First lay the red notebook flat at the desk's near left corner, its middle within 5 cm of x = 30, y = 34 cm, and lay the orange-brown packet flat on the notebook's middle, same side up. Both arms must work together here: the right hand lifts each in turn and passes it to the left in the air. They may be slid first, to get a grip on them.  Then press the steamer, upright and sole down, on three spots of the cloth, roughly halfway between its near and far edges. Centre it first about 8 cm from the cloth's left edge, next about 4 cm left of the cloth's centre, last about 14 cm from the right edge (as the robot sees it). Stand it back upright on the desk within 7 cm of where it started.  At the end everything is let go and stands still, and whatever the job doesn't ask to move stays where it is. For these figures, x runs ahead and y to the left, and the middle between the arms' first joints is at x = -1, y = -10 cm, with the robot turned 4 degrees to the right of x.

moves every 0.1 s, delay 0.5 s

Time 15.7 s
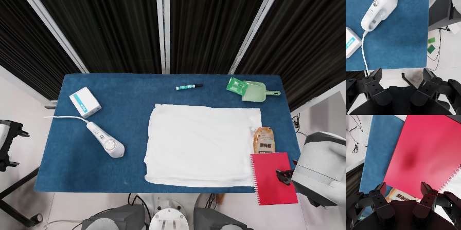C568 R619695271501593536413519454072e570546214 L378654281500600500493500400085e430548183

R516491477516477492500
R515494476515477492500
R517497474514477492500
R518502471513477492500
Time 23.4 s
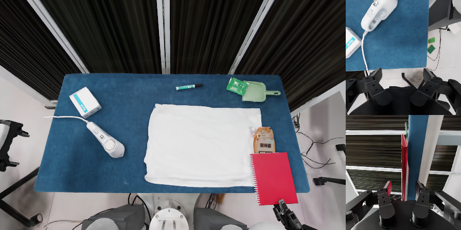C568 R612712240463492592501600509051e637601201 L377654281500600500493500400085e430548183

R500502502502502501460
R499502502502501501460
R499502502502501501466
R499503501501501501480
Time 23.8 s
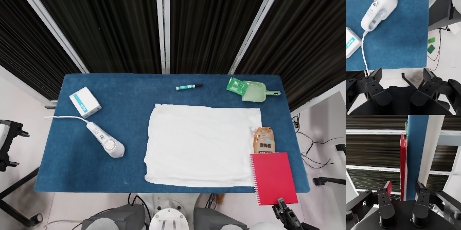C568 R611713242463491592501600510051e637601200 L377654281500600500493500400085e430548183

R499503500501500501489
R499503500501500501489
R499502501501500501489
R500502501
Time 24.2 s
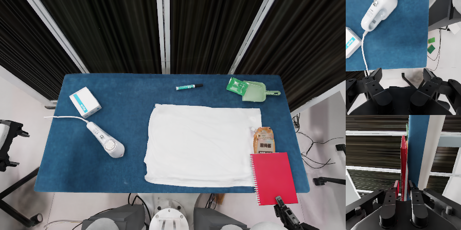C568 R612713242464490593501599511015e637601199 L377654281500600500493500400085e430548183

R500502500
R501502500
R502501500
R502501500
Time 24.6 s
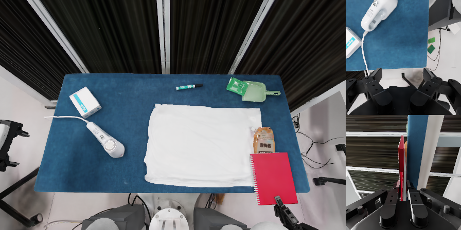C568 R611713242465490593501599511011e637602198 L377654281500600500493500400085e430548183

R502501500
R502501500
R502501500
R502501500
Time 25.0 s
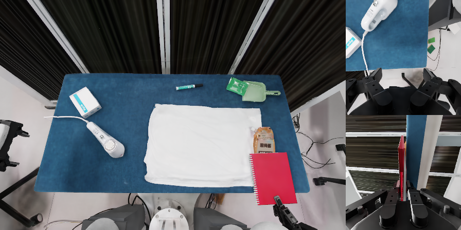C568 R611713242465489593500599512011e637603198 L377654281500600500493500400085e430548183

R502501500
hold
hold
hold
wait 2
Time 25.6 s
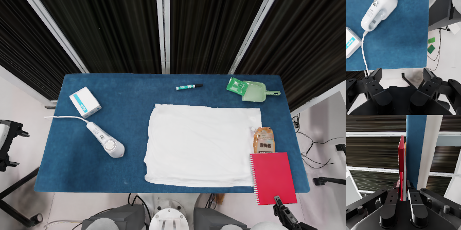C568 R611713242465488593500599513011e637603198 L377654281500600500493500400085e430548183

R500489500 L509501502496496496470
R500478500 L518501504492492492470
R496464501 L528502507488488488471
R492450502 L534501512486485486485
R483439505e473436496 L532502513486485486500
R474433508e467428495 L529502513486486487500
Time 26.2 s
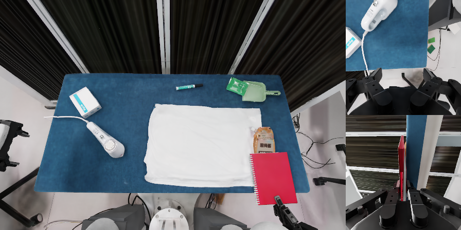C568 R611713242465488593500599513011e637603198 L378654281500600500494500400084e430548184

R466431509 L527501512487487488500
R461434510498499501490 L526500510488487489500
R458437511498498501490 L526499510489487489500
R457439512498496500490 L527499510489487489500
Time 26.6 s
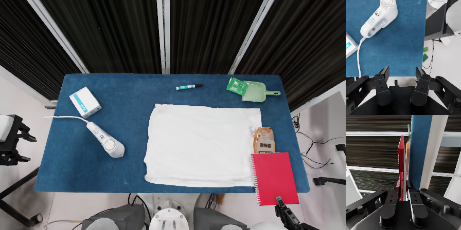C568 R612710242465488593501599513011e636600199 L384654282511599490503490401055e428546189

R466452510498497500490 L520498507492491491500
R463457513497493500490 L521498508492491491500
R460460516497490500490e458451504 L523497508492490491500
R454459519497488500490e454450507 L526497509490488489500
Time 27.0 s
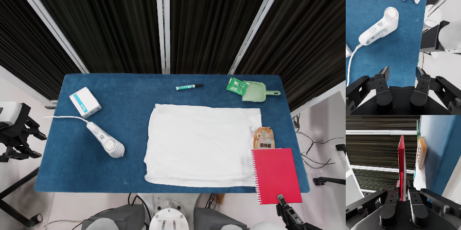C568 R606697244465487593501599514011e631587199 L392656284523595480513477404055e426545199

R461465516498490500490 L521497508493491492500
R458467518498487499490 L522498509492490491500
R455470520497484499490 L525498510491489490500
R454473520497483499490 L526497509490488489500
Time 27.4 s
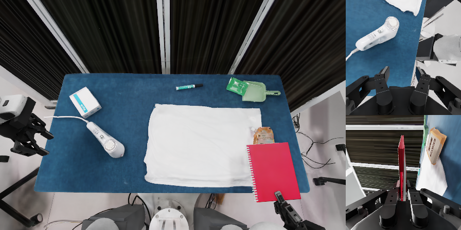C568 R598687247462488592501599513011e624576200 L397656286532591474519467408055e425545207

R450474523497480499490 L528497510489488488500
R448475524497478498490 L529497511488487487500
R454478521497481498490 L526497511490488489500
R454478521496481498490 L527498512489488488500
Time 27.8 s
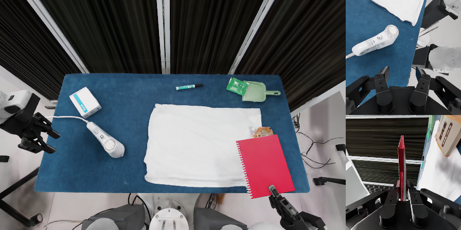C568 R590681253452489587500599513011e618569204 L402656287541586470524458412055e425545213

R454479522496482498490 L528497512488487488500
R460480519496485498490 L526496511490488489500
R458481521496484498490 L526497512489487488500
R456481522495483498490 L528496512489487487500
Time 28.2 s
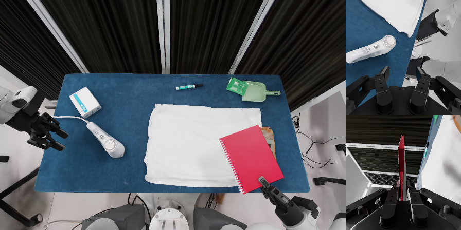C568 R580677260436489576498599512011e612565211 L410656289553578466528446420055e424546220

R461483519495486498490 L525495511490488488500
R461483521496484497490 L526496511490488488500
R461483522496483496490 L527495512489487488500
R467484519496485497490 L524494511490488489500
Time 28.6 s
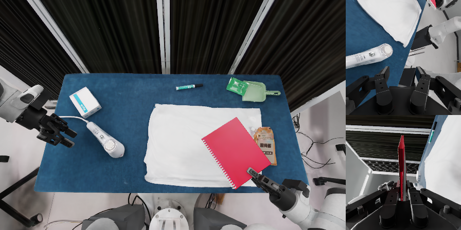C568 R569673267422491562497599511011e606561217 L416657291564568465531435430055e424547227

R465484520496484496490 L525494512489487488500
R463484521496483496490 L527494513489486487500
R467486518496485497490 L524494512490488488500
R465485520496484497490 L525495512490488488500
